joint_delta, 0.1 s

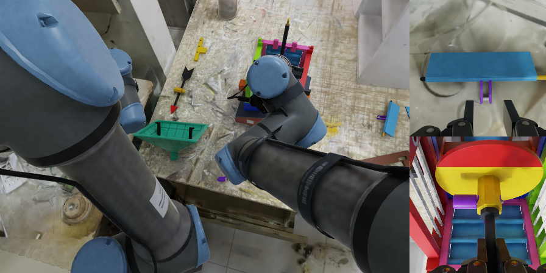R joints -42 -112 -121 -11 57 -135, 594 -7 239, 66 -8 -75, 10 100 -2, 10. L joints -56 -110 -134 -19 115 -72, 384 496 133, -14 42 -90, 96 29 -1, 27. Camera 91 7 885, 36 21 -91, 23 -96 -13

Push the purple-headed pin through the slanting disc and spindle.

R494490505509502494490 L500500500500500500501
